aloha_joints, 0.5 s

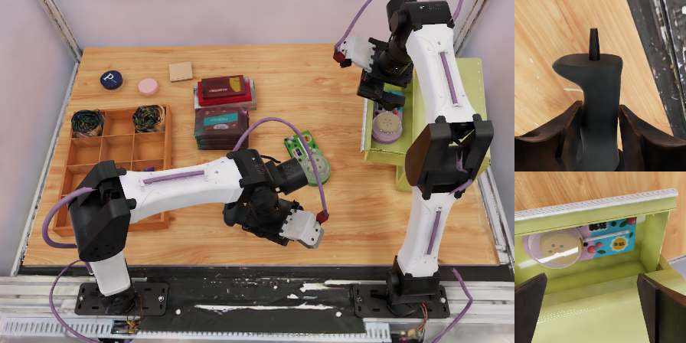R joints 4 118 125 -83 -6 -73, 431 -297 200, 24 12 -96, 95 -24 20, 87. L joints -65 103 80 -57 11 50, 139 -13 90, -11 -23 -97, -90 44 -1, 35. Camera -187 -27 936, 48 3 -88, 1 -100 -3
[-1.142, 1.796, 1.392, -0.993, 0.190, 0.871, 0.40, 0.061, 2.059, 2.186, -1.445, -0.100, -1.270, 0.99]

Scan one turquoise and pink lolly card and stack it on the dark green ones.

[-1.142, 1.800, 1.392, -0.992, 0.190, 0.871, 0.00, 0.017, 2.106, 2.226, -1.541, -0.191, -1.359, 1.00]
